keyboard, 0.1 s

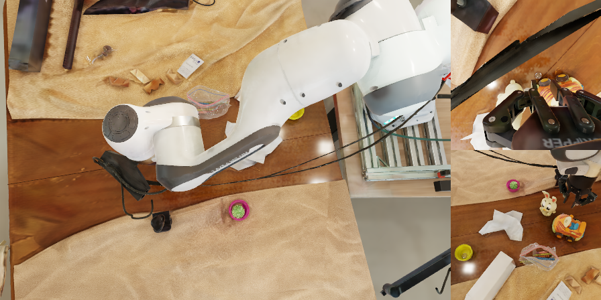R -183 887 163, 2 100 -1, -75 2 66, 31. Camera 974, 0 98 21, 100 0 0

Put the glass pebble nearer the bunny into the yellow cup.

> x1
